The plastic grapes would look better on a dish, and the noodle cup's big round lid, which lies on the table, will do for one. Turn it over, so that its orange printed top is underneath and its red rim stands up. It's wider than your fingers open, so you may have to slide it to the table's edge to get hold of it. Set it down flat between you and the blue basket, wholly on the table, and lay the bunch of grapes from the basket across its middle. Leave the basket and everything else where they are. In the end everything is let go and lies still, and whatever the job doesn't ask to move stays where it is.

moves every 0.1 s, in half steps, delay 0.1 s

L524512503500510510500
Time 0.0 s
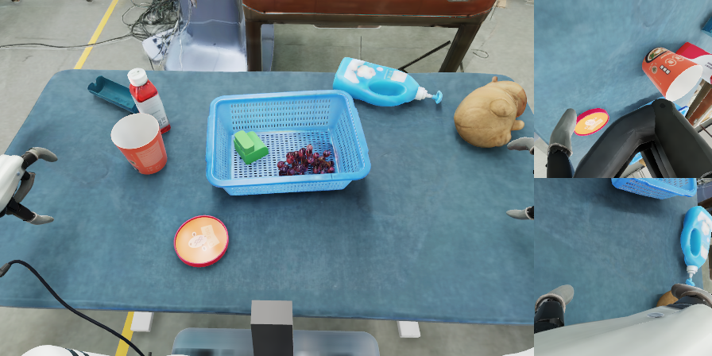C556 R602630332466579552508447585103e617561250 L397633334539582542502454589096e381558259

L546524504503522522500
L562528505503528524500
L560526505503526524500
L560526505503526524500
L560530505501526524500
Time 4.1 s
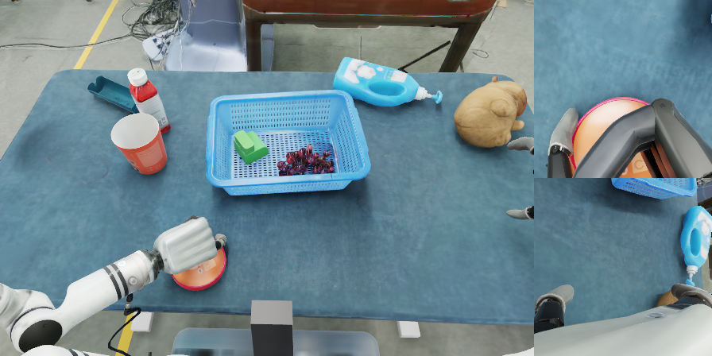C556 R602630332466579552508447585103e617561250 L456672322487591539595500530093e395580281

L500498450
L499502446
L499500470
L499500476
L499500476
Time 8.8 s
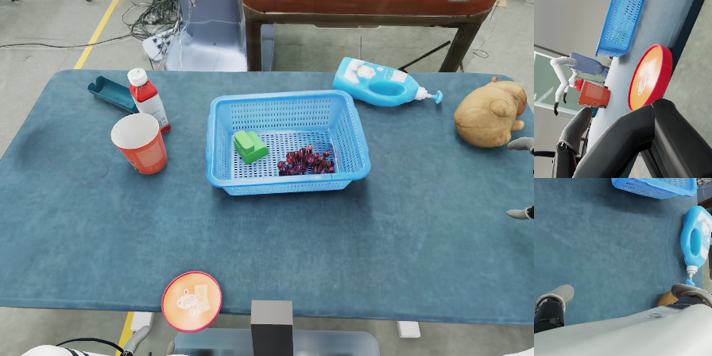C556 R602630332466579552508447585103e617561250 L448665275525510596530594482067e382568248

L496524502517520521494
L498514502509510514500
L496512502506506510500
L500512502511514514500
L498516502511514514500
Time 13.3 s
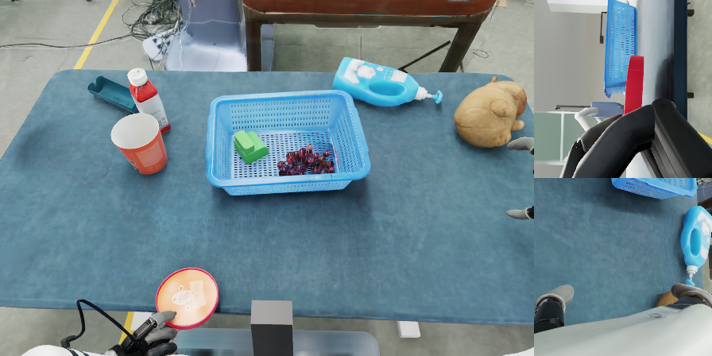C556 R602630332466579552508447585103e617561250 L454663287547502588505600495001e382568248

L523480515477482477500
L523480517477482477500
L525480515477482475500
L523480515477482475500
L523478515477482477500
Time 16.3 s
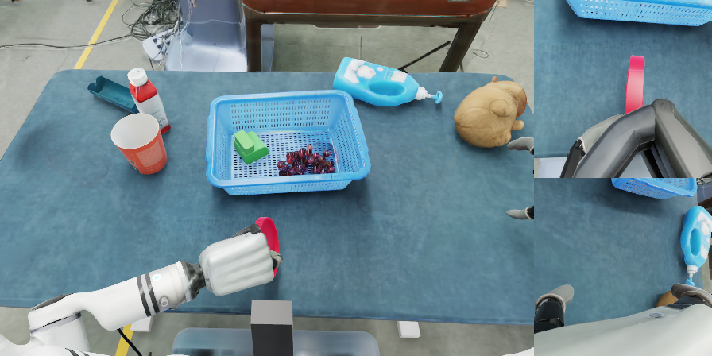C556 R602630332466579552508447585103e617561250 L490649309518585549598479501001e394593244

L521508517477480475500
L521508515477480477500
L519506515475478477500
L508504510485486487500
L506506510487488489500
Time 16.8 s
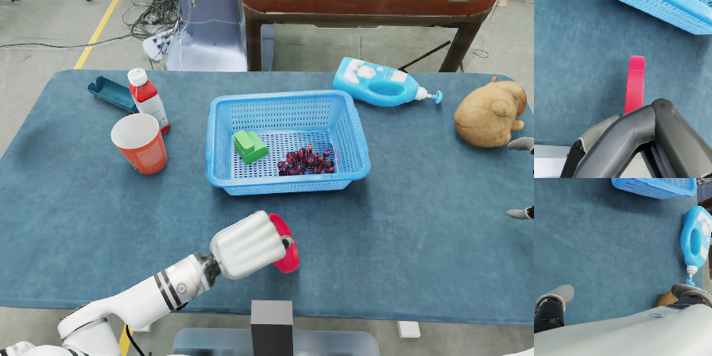C556 R602630332466579552508447585103e617561250 L496650312529589535590462523001e401601241

L510508510485488485500
L511506512485488485500
L504504508492492492500
L504504506492492492500
L506506508487490489500
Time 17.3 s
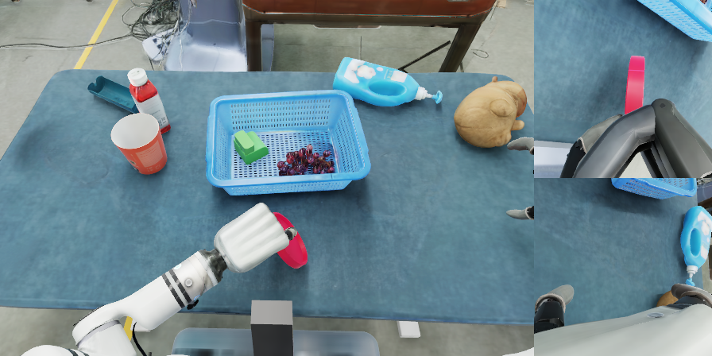C556 R602630332466579552508447585103e617561250 L498652314535589528583456535001e405604239

L508506508487488487500
L508506508489490488500
L504504504494494494500
hold
hold
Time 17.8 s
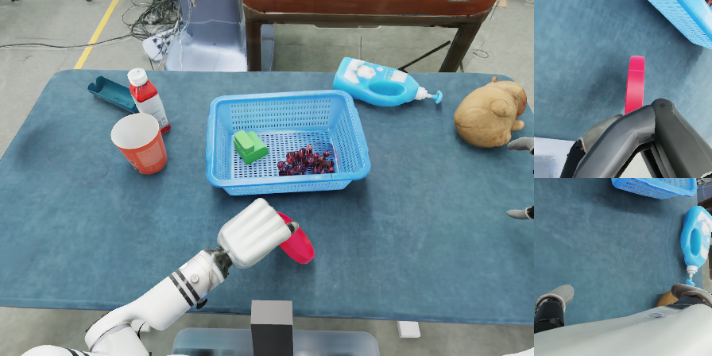C556 R602630332466579552508447585103e617561250 L500653316541588524576453544001e409606237

hold
hold
L502518502500500500514
L504534502500500500506
L496540498
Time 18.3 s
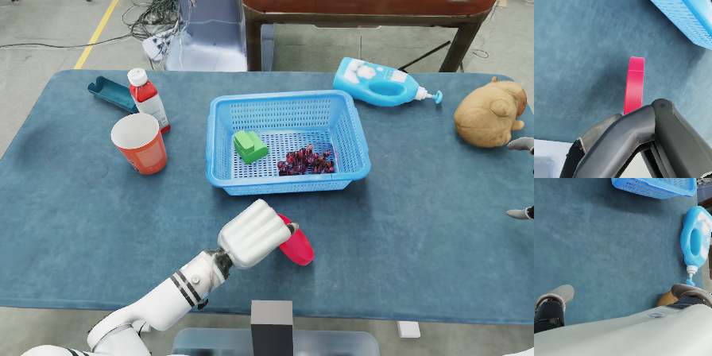C556 R602630332466579552508447585103e617561250 L500655316541588524576453545004e410607237

L492534494
L486536491500500500511
L479546485498502502512
L481542487498502502513
L490530492500500500511
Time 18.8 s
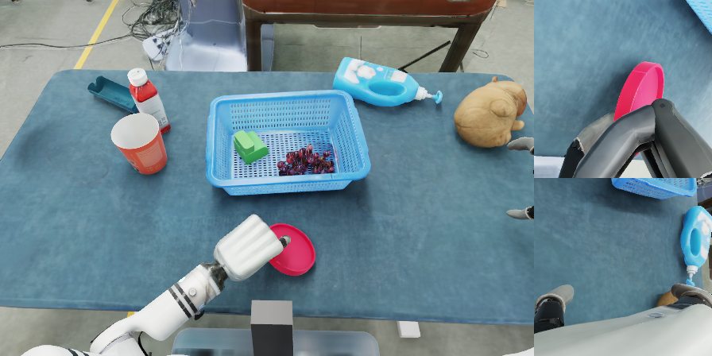C556 R602630332466579552508447585103e617561250 L497665314540589523576453545009e412609239

L496522494500500500506
L494516494502502500519
L492512494502502498519e495500514
L494510494500500500510
L488496493500500500525
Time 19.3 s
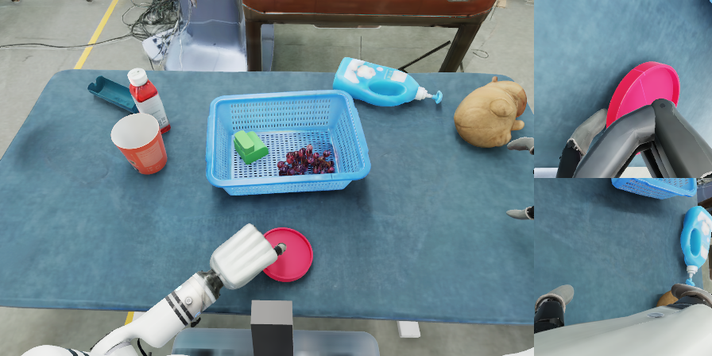C556 R602630332466579552508447585103e617561250 L495670313541588524576453544029e412609240

L477486489500500500524
L482490493498500500513
L492498496498500500505
hold
hold
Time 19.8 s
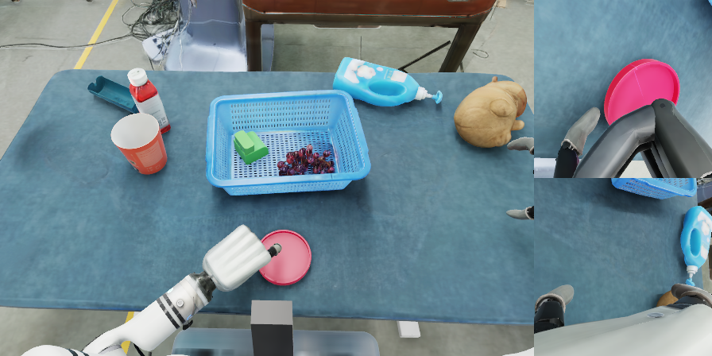C556 R602630332466579552508447585103e617561250 L492668311541588523576453544050e409606239

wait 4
L480468503
L462434504
L439434513
L423452518
L425462522
L437460521
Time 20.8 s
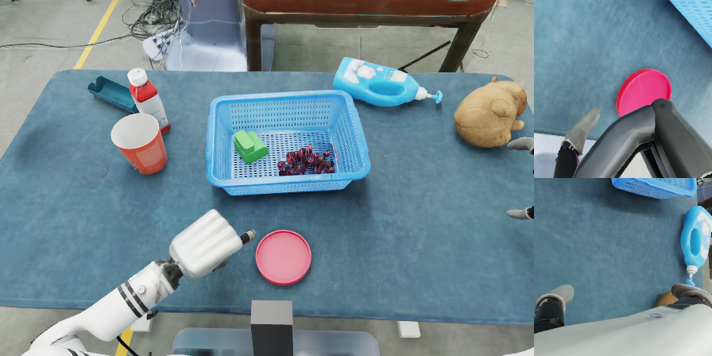C556 R602630332466579552508447585103e617561250 L479656313541589522576454545050e398597238

L451466516
L451466516e478468497
L451466514e480468497
L451470514
L472482507
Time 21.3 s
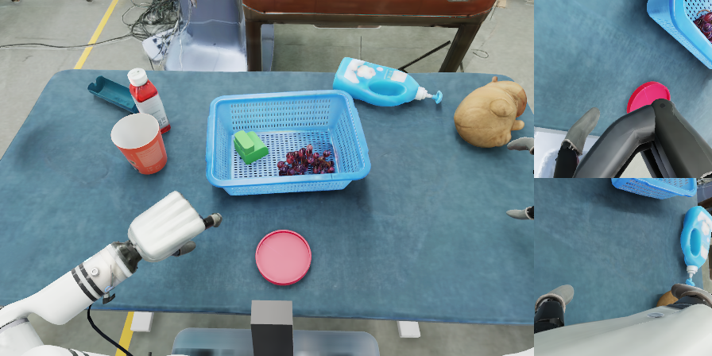C556 R602630332466579552508447585103e617561250 L465648317541589522576454545050e391587238

L480484509
L478482509
L474482509
L480486507
L484490507
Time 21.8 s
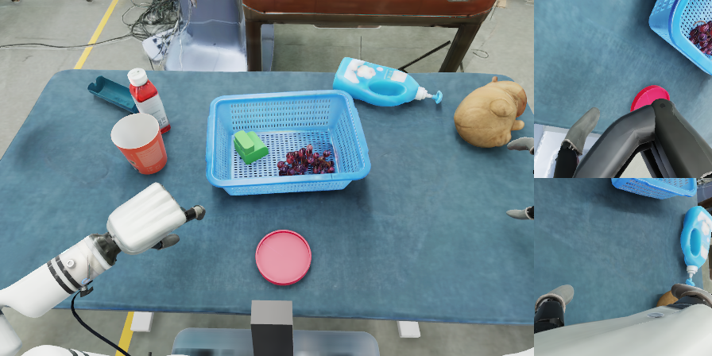C556 R602630332466579552508447585103e617561250 L459644318541588523576453545050e388582239

L486490507
L486490507
L488490507
L488492505
L492494504
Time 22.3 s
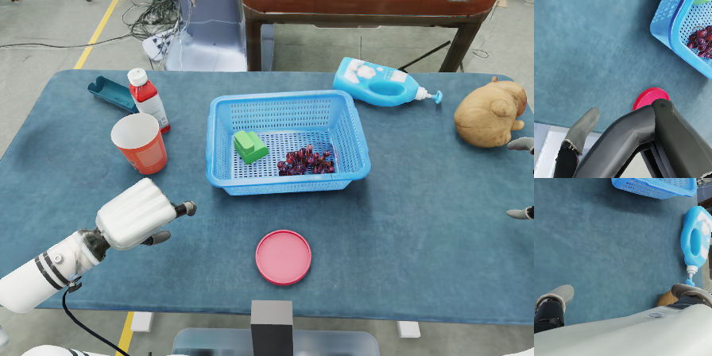C556 R602630332466579552508447585103e617561250 L455642319541589523576453545050e387580240

L496496504
L498496502
hold
hold
hold
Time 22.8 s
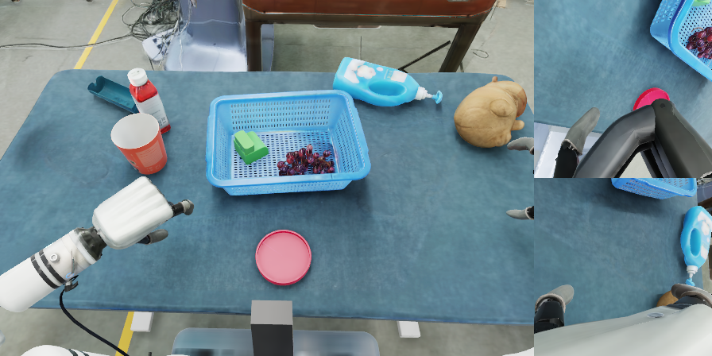C556 R602630332466579552508447585103e617561251 L454641320541588523576453545050e386579240

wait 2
R473500513494498498492
R445502525490496494492
R431498531488494497500
R459498520492498500500
R459498520494498498500
R447502525490496494500
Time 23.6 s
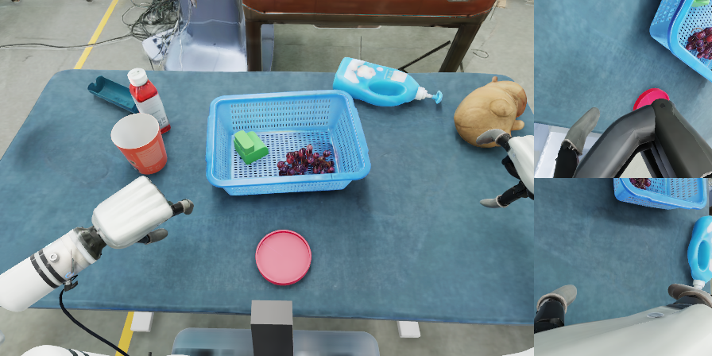C556 R591630337468584545503454589097e617558256 L454641320541588523576453544050e386579240

R429498531488494497500
R459500520492498498500
R457500520492496500500
R447502527488496497500
R429496531488494497500
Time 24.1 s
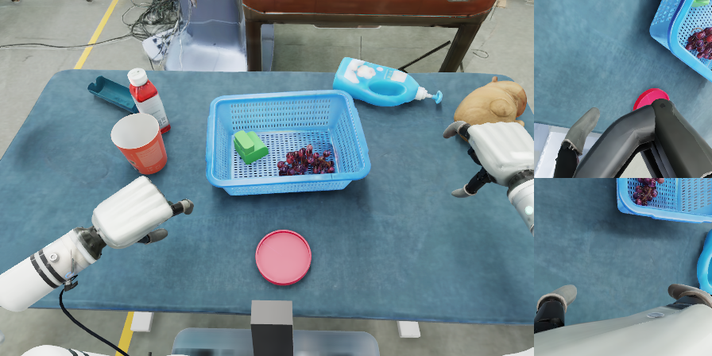C556 R578631343471589535499462593097e615556263 L454641320541588523576453544050e386579240

R457498520492498498500
R455500518492498500495
R445504525490496496495
R425498532488494497500
R455500518492498498500
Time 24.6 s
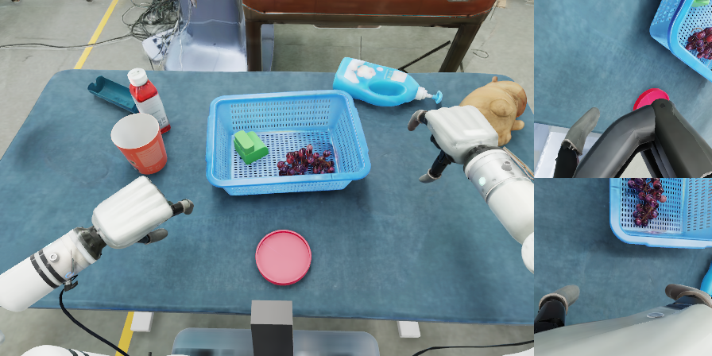C556 R565631349474593526494471596092e611555275 L454641320541588523576453544050e386579240

R453498518492496500500
R447502525488496497500
R425496532488494497500
R455500518492498498500
R455500518494498498500
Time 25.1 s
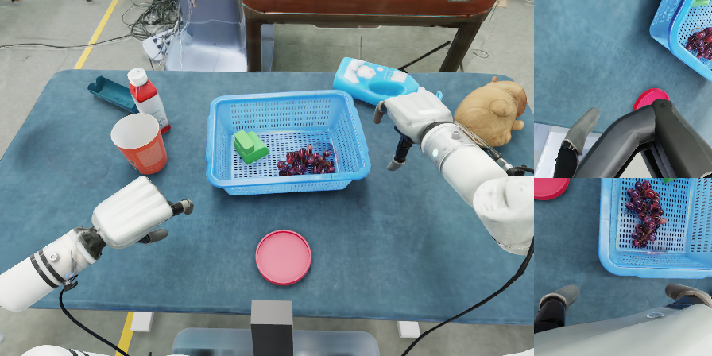C556 R551631355475595517490480598092e602553288 L454641320541588523576453544050e386579240

R447504527490496494500
R427498531488494497500
R457500518492496498500
R457510516492496498495
R449522524490498494495
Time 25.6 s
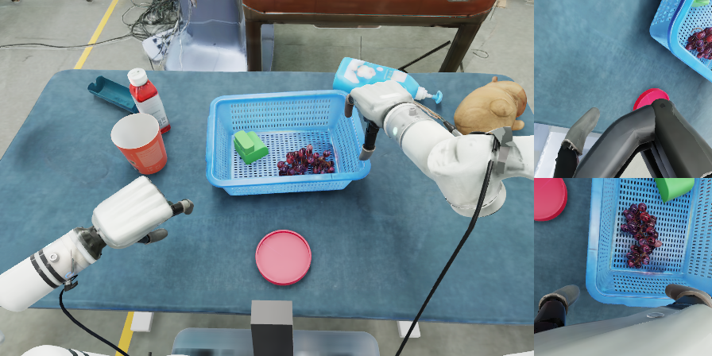C556 R539631361478597508487489598090e592550298 L454641320541588523576453544050e386579240

R429520527490496496500
R441536521490496498500
R451550518492496498500
R459554514494498496500
R472532507
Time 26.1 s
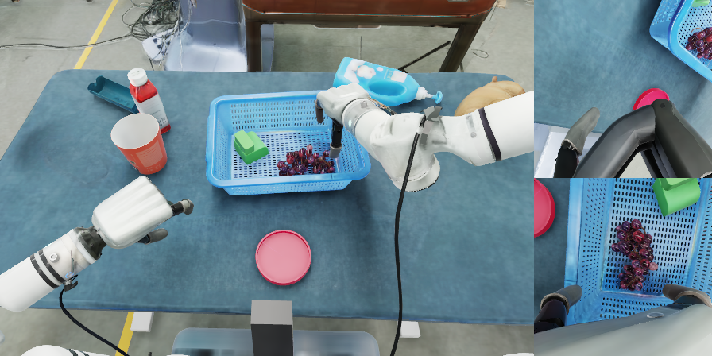C556 R526640367482598500484497599087e579554305 L454641320541588523576453544050e386579240

R482528503496498500500
R486532507
R484532505
R484526505
R488520505500498498500
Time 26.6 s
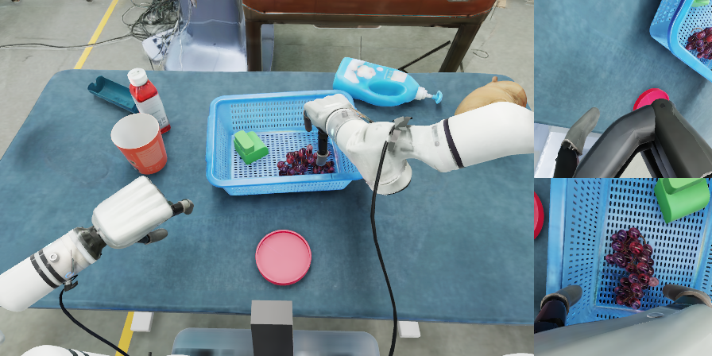C556 R521648369482598498484499599087e573560307 L454641320541588523576453544050e386579240

R490516502
R492512502
R494512502
R492512502498500500500
R492514502
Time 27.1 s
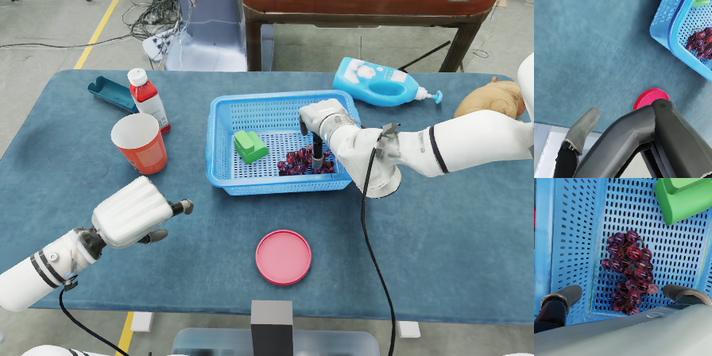C556 R519652370483598498483499599087e571563308 L454641320541588523576453544050e386579240

R494508500
R498504500
hold
hold
hold
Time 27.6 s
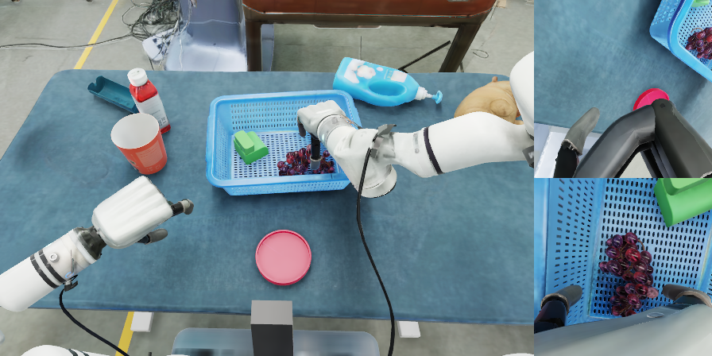C556 R519654370483598497483500599087e569565308 L454641320541588523576453544050e386579240

hold
R495522518
R492544538
R493532524
R494540504
R496556500
R500546494
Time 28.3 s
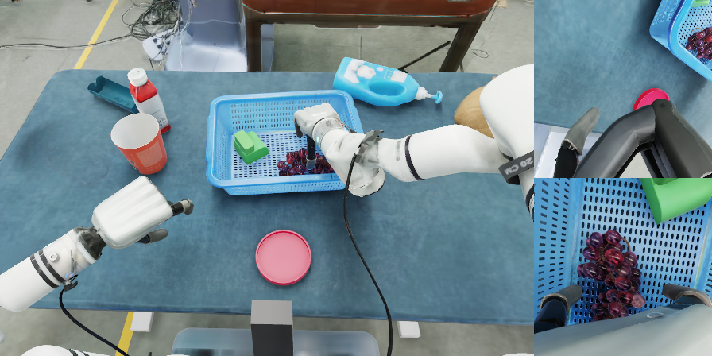C556 R518663376483598498483499599087e566571308 L454641320541588523576453544051e386579240

R500528496
R502526502
R502520498500500500460
R500506498500498500460
R502500500500500500460
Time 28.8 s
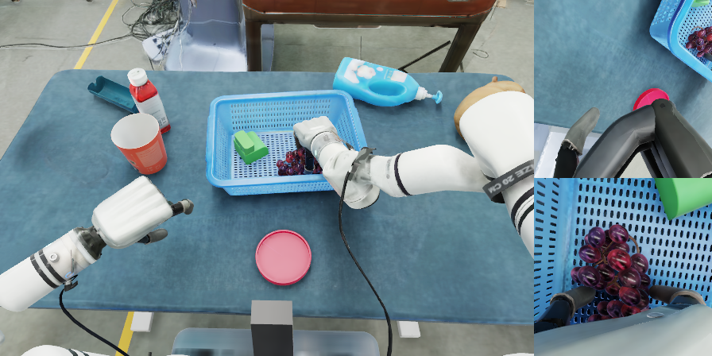C556 R517670375483598497482500598051e564578306 L454641320541588523576453544051e386579240

R502500500500500500460
R502500500500500500465
R502500500500502500465
R502500500500500500465
R500460500
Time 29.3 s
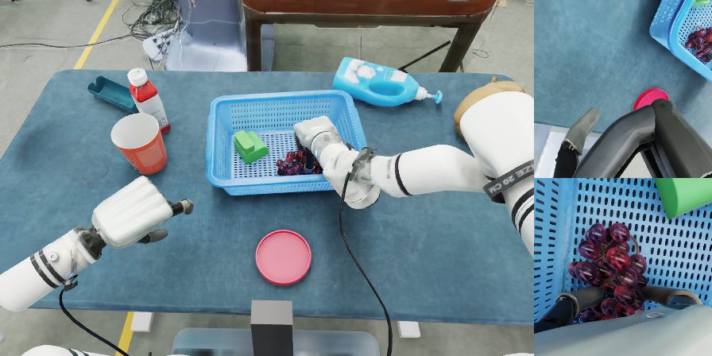C556 R518670375483598497483500598040e564577306 L454641320541588523576453544051e386579240

R500420500
R500438508
R500480506
R498502496
hold
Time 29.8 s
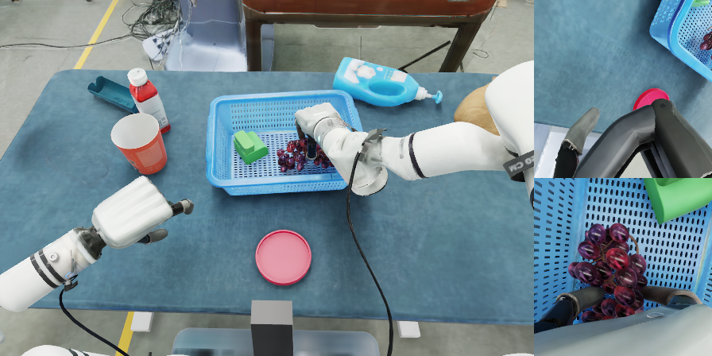C556 R518660375483598497482500598040e567568308 L454641320541588523576453544051e386579240

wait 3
R498454500
R498408500
R498386502
R498396490500498500490
R490428466500488500490
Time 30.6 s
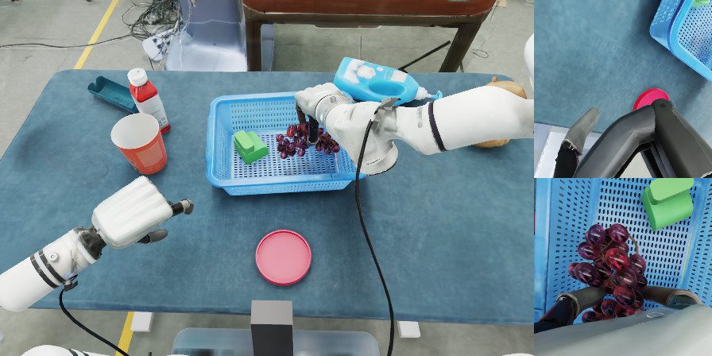C556 R517643373483599497481500598039e570556309 L454641320541588523576453544051e386579240

R486454451500482502490
R488480459500486502490
R490492458502488500490
R485504443500482500490
R481508435500478500490
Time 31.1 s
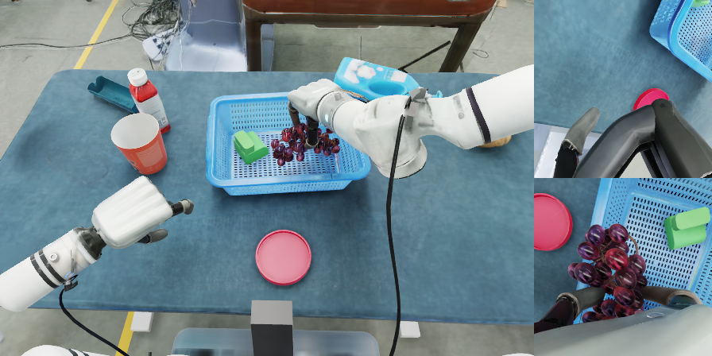C556 R513635361484599494468500595039e575548307 L454641320541588523576453544051e386579240

R492504464500488500490
R492506462500488500490
R487508447502482500490
R481512433500478500490
R490508460500488502490
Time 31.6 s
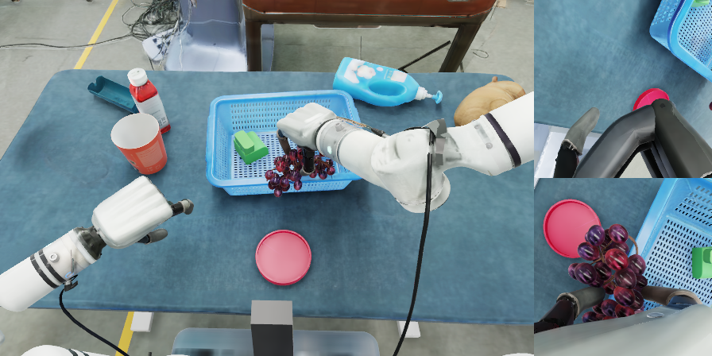C556 R509637347485599492452500588039e578550305 L454641320541588523576453544051e386579240

R490508460500488502490
R487510447500482500490
R481514431498478500490
R488508459500488500490
R488512461500488500490
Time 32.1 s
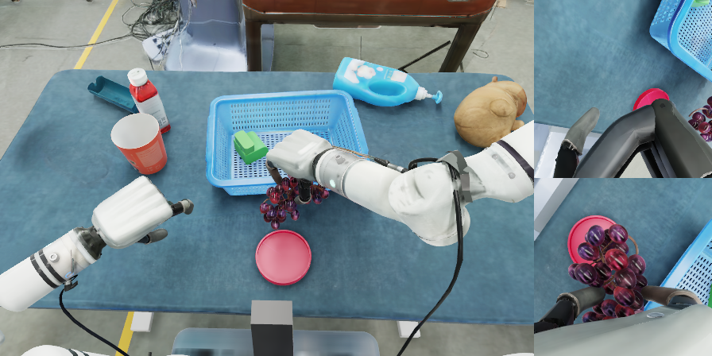C556 R505640334486598489440500580039e581554305 L454641320541588523576453544051e386579240

R486518449502482500490
R483524433500478500490
R486540451500482500490
R490558464500484500490
R495556474500486500490
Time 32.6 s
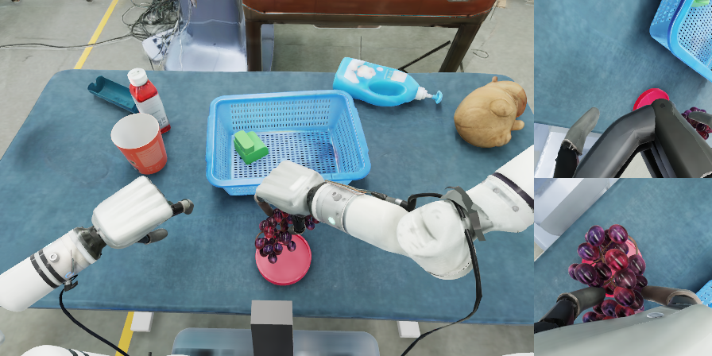C556 R502647321488599488428500569039e581561304 L454641320541588523576453544051e386579240

R497550486498492500490
R500546498
R500542500500498500490
R500534498
R500528498500498500490
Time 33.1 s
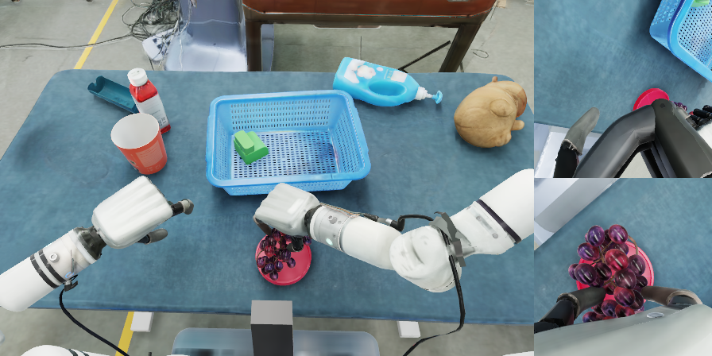C556 R501659319489599487424500565039e582571302 L454641320541588523576453544051e386579240

R500522500
R500518500
R502516500
R502514500
R500514500
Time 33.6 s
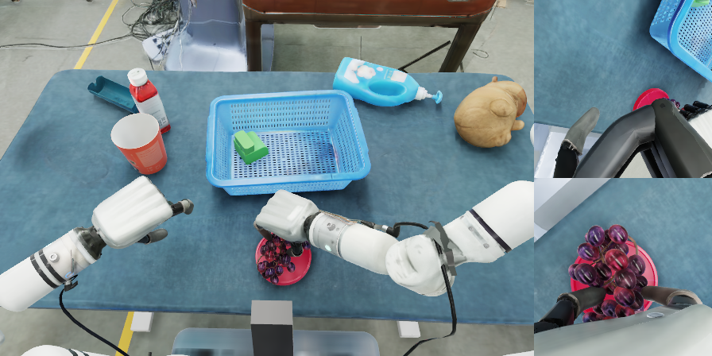C556 R501664319489599487424500564038e582575301 L454641320541588523576453544051e386579240

R500516500
R500510500
R502504500
hold
hold
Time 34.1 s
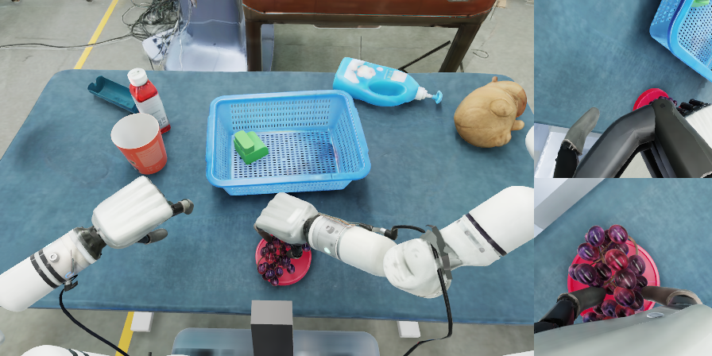C556 R501666319489599487424500564038e581577300 L454641320541588523576453544051e386579240

hold
R500502500500500500540
R500502500500500500540
R500500500500500500538
R502500500500500500517
R502500500500500500509
hold
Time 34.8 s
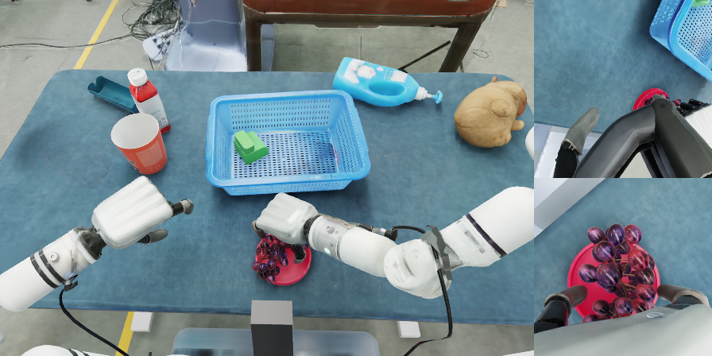C556 R501666318489599487424500564076e582576300 L454641320541588523576453544051e386579240

hold
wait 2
R500466500
R500434500
R506416508
R520416507
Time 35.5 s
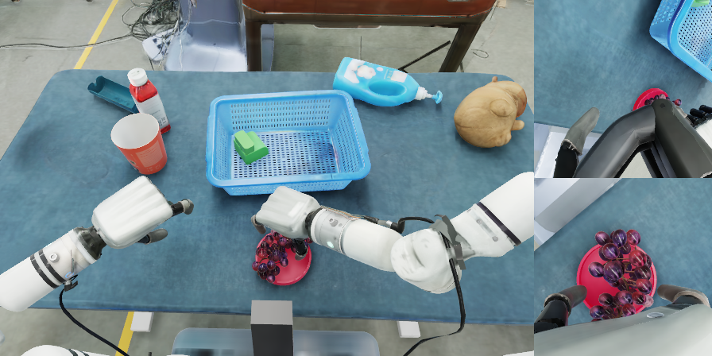C556 R502657318489598486423500564077e583569301 L454641320541588523576453544051e386579240

R543420510
R559426511
R567430511
R565430511
R565430511
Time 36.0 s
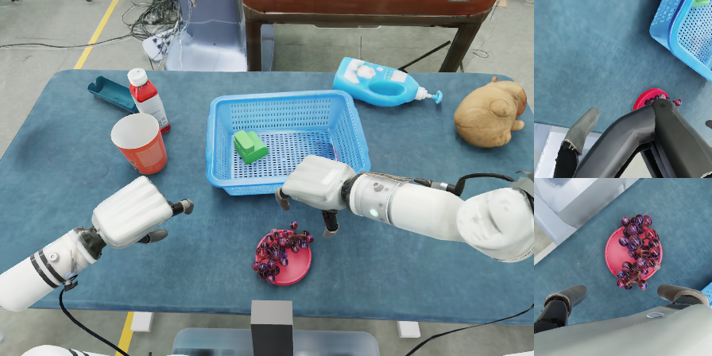C556 R514638320489598486424500565077e594546295 L454641320541588523576453544051e386579240

R567430511
R540460504
R514490501
hold
hold
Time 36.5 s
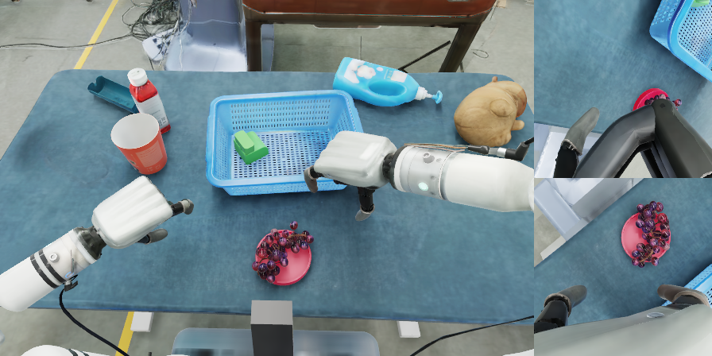C556 R524627322489598487424500564077e602532282 L454641320541588523576453544051e386579240

hold
hold
hold
hold
hold
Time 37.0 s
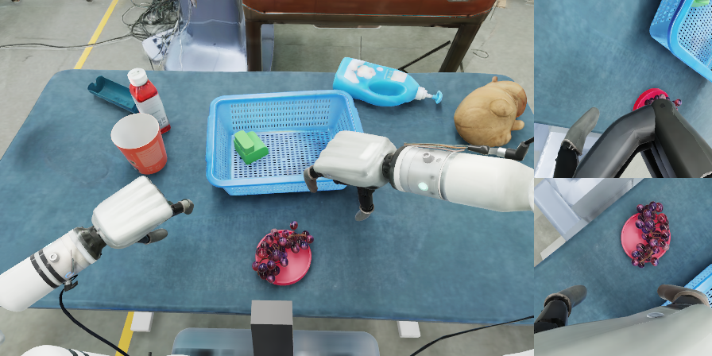C556 R524627322489598487423500564077e602532282 L454641320541588523576453544051e386579240

hold
hold
hold
hold
hold
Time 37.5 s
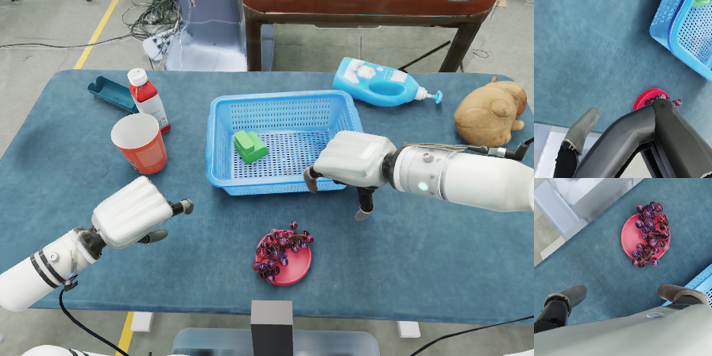C556 R524627322489598487423500564077e602532282 L454641320541588523576453544051e386579240

hold
hold
hold
hold
hold
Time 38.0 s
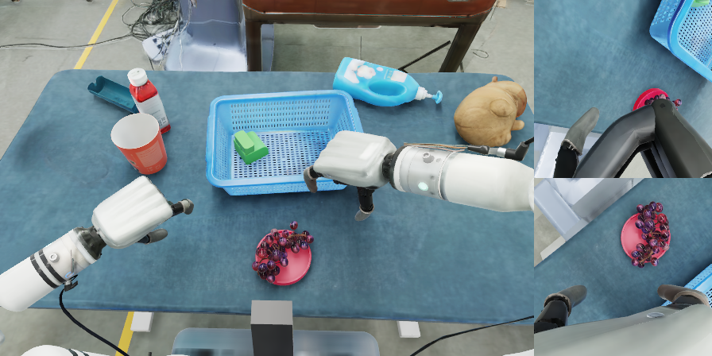C556 R524627322489598487423500564077e602532282 L454641320541588523576453544051e386579240

done
